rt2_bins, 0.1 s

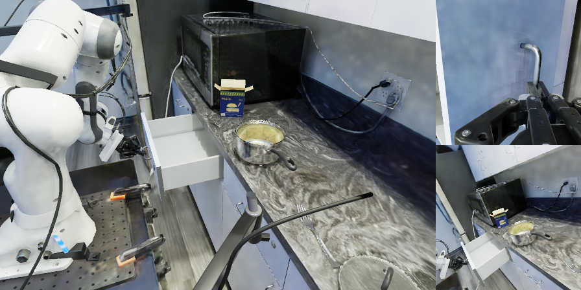R 253 522 -126, 76 -5 -64, -64 1 -77, 7. Camera 180 -556 582, 32 78 -54, 93 -38 0

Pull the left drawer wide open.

0 118 128 128 128 128 128 255
